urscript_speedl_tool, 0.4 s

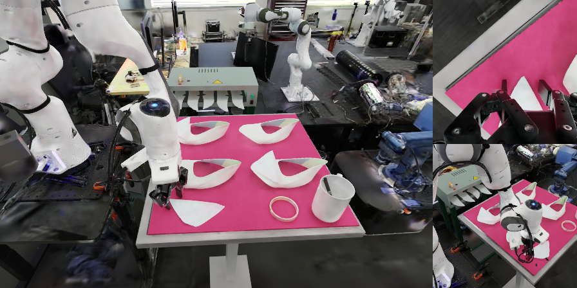R -141 614 474, 0 100 0, 58 0 82, 52. Camera 632, 0 63 78, 100 0 0

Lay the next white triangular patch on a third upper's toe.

speedl(in_tool([0.001, 0.000, 0.001, 0.00, 0.00, 0.00]), a=5)
rq_move(105)
